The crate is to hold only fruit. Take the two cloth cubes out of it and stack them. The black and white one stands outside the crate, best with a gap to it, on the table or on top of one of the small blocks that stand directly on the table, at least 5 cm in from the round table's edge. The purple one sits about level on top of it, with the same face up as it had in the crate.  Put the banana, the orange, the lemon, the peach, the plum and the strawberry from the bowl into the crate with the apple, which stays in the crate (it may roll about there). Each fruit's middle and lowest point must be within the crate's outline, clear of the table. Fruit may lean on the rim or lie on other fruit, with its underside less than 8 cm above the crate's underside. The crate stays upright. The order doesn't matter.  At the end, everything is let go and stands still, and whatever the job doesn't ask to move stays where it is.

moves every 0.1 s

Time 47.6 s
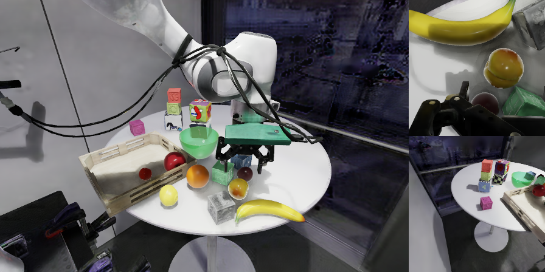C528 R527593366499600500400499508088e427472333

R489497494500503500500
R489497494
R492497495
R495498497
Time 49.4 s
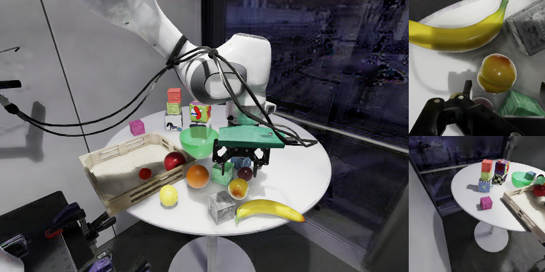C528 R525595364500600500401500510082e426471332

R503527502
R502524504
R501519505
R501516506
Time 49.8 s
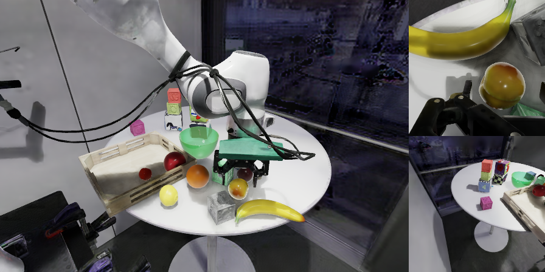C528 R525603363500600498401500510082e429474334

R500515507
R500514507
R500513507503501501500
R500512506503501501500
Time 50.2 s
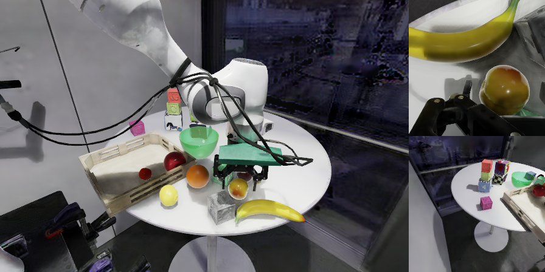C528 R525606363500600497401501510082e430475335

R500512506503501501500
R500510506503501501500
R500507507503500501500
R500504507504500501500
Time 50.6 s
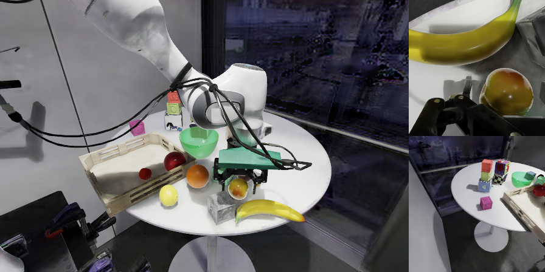C528 R525609363500600497401501510082e431476336

R500502507504500501500
R500502507504501501500
R500502506504500501500
R500502504
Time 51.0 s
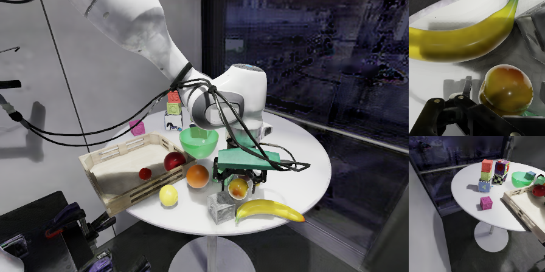C528 R525609364500600498401500511082e431476336

R501501502
hold
hold
hold
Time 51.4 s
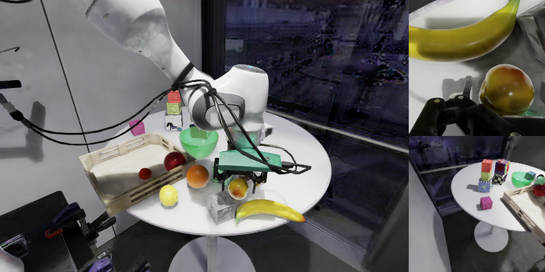C528 R525609364500600501401500511082e432476335

R500500501499500500460
R500500501499500500460
R500500500499500500460
R500500500499500500460
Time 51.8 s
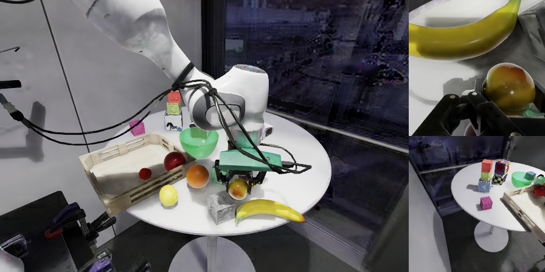C528 R526609365500600501401500510058e432476335

R499500500499500500460
R499501499499500500460
R498501499499500500460
R498501499499500500460
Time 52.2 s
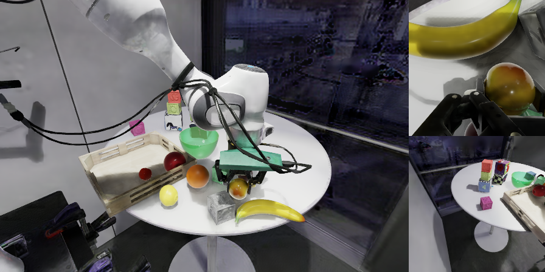C528 R526609365500600501401500510056e432476335

R498501499
R499501499
R499501498
R499501498
R499501498
R499501497
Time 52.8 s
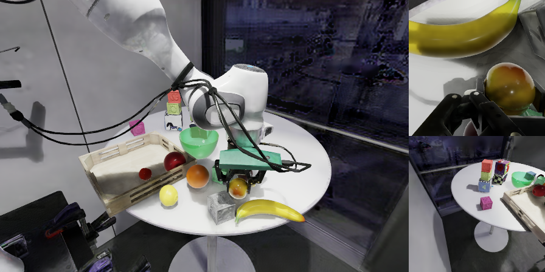C528 R526609365500600500400500510056e432476336

R499501498
R499478497
R499455497
R490438506500498501490
R481424517501495501490
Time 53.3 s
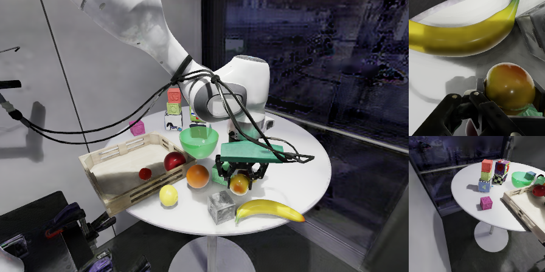C528 R526602365500600499400500508056e429474335

R470434527502493500490
R462450532502492500490
R457466532501492501490
R464481521501494501490
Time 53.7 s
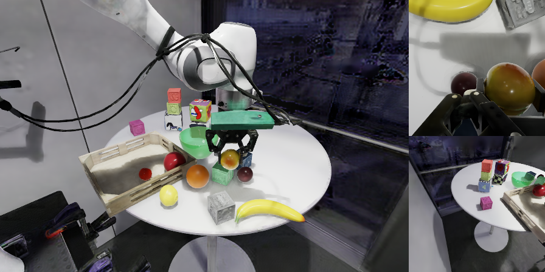C528 R518589375501600499400501500056e421468332

R464486520501494501490
R463488521501494501490
R460487526501493500490
R467487521501494500490
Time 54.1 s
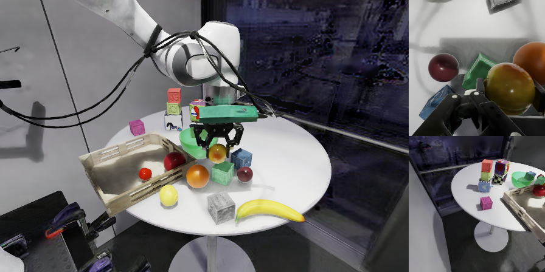C528 R510589382499600498400499494056e418466333

R465486522502494500490
R464487522502494500490
R460488525502493499490
R467488519502494499490
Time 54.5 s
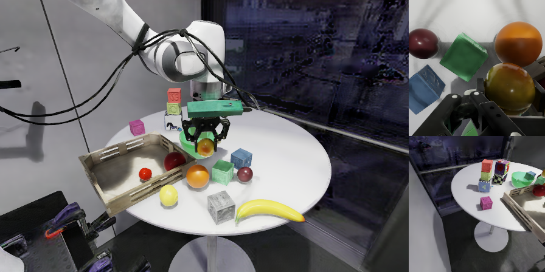C528 R501588390498600498401498487056e414465333

R464488518502494499490
R462488517502493498490
R457488519502492498490
R465489514502494498490
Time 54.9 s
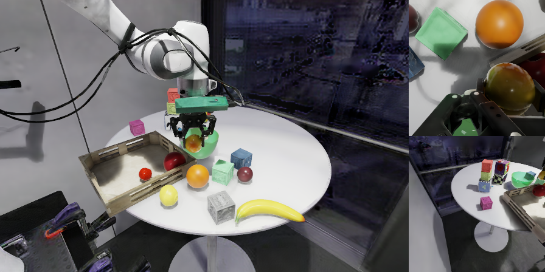C528 R491588396498600498402498480056e411464333

R463489514503494498490
R461490513503494498490
R456490514503493498490
R465490510503494498490
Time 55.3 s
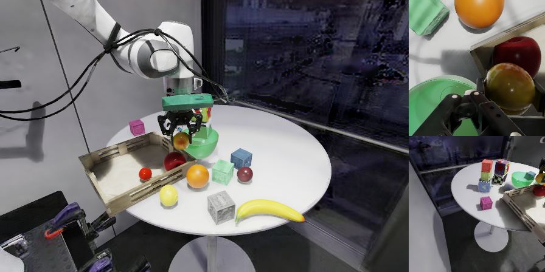C528 R480588401498600498404498473056e407462332

R463492511503494498490
R462495511503493498490
R457499514502492498490
R466497510502494498490
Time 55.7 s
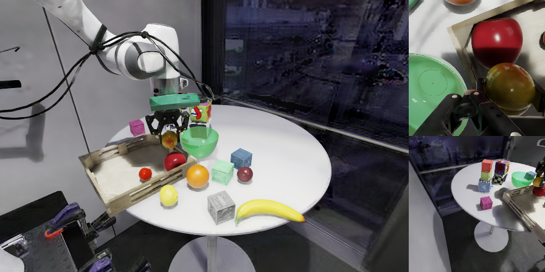C528 R470590405498600498406498466056e404461331

R469505510502495498490
R472513508503495498490
R473519508503494498490
R479516506502495499490
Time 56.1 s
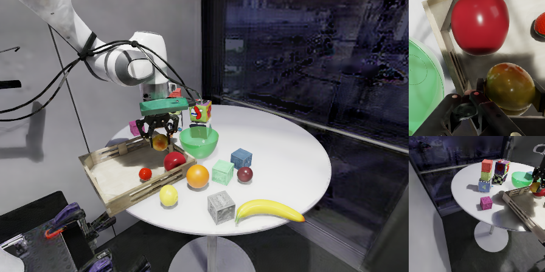C528 R461595408499600498408498461056e403461332

R487518505502497499490
R496517504
R500518503
R501516503
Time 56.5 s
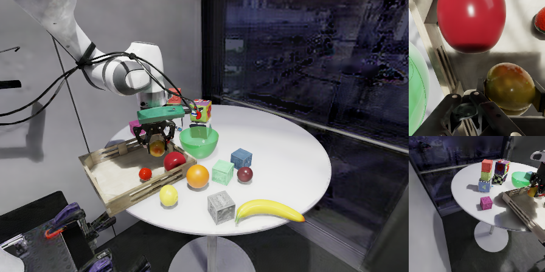C528 R459601408499600498408498460056e404462335

R501514503
R501510504
R501507504
R500506504
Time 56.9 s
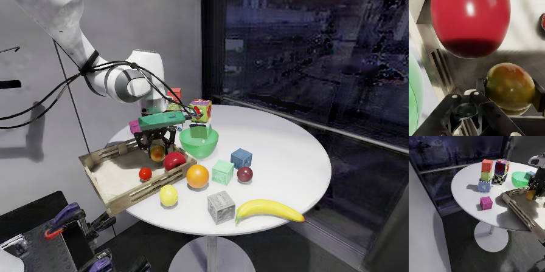C528 R459606408499600498408498460056e406464338

R500505504
R500505504
R500502504
R500500504
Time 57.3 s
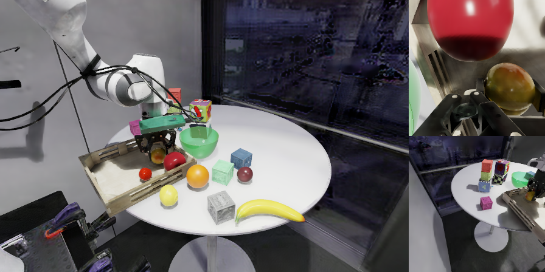C528 R459608408499600498408498460056e407465339

R500497504
R500498504
R500498504
R500498504
R499498503
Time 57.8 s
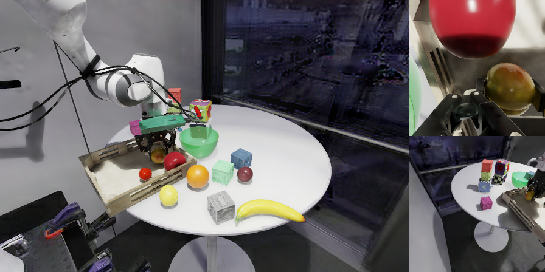C528 R459608409500600499409499459056e407465339

R499498501
R500498500
R500497499
R500497498
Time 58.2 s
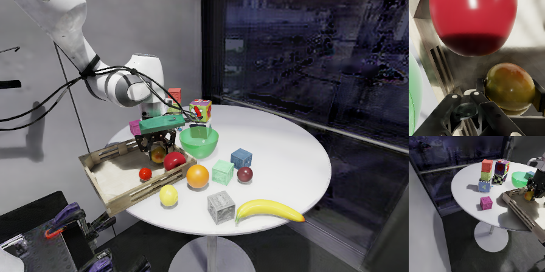C528 R459608409500600500409500459056e407465339

R500497499
R499497499
R499497499
R499498499
R499498499
R499498499
hold
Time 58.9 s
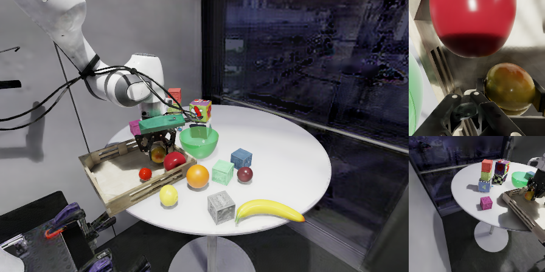C528 R459608409500600500409500460056e407464339

R499499500500500500520
R500499500500500500520
R500500500500500500520
R500500500500500500513
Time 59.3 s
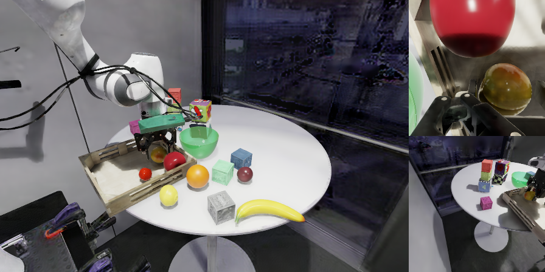C528 R459607409500600500409500460072e406464338

hold
hold
hold
R502477499
R505453497
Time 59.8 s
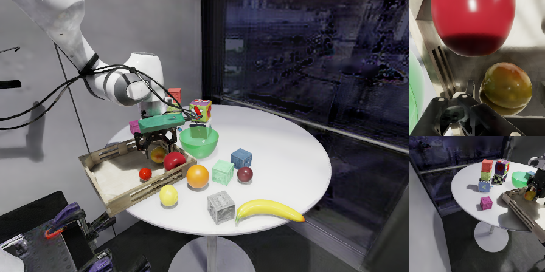C528 R459606409500600500409500460076e406464337

R517437488500495500500
R529429479499490501500
R539447472499487501500
R544470468499486501500
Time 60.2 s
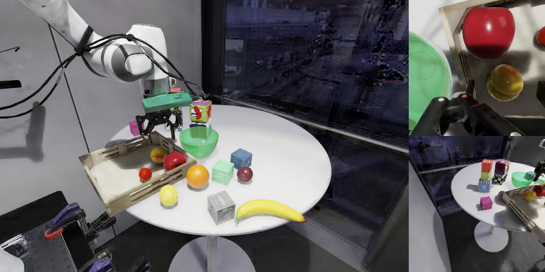C528 R467588404501600501412502453076e400459328

R544490469499486501500
R533502478498489502500
R532506481498489502500
R535507482498488502500
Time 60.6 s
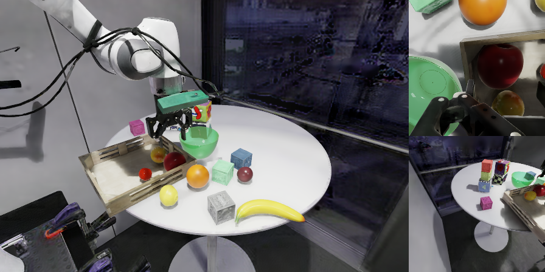C528 R476586395502600501417502444076e401459325

R541508481498487502500
R537508485498490502500
R539508484498490502500
R540509483499489503500
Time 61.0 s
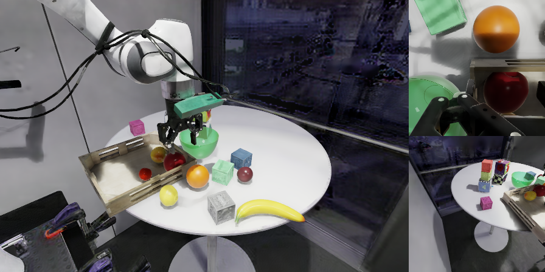C528 R486587388502600501423502436076e404460325

R544509480499487503500
R538508484499490503500
R540509483499489502500
R541509483499489502500
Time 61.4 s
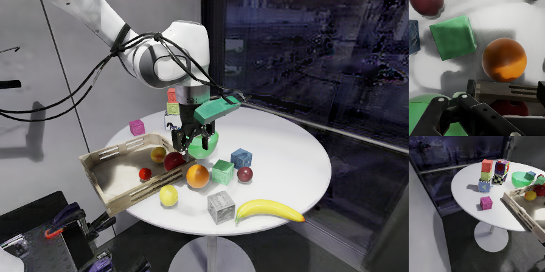C528 R496588381502600501429502429076e409461326

R544510481499487502500
R538509485499490503500
R539510483499489503500
R541510483499489503500
